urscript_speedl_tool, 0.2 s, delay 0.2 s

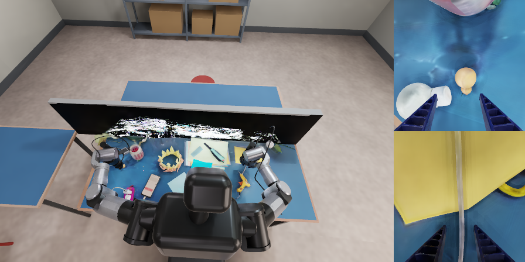R 385 1251 518, 8 98 19, 90 1 -43, 37. L -546 1206 511, -6 97 24, 70 21 -68, 55. Camera 1275, 1 83 55, 100 -1 0

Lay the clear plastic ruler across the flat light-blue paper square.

speedl(in_tool([-0.001, 0.000, 0.000, 0.00, 0.00, 0.00]), a=5) # right
rq_move(255) # right
speedl(in_tool([0.000, 0.000, 0.000, 0.00, 0.00, 0.00]), a=5) # left
rq_move(122) # left
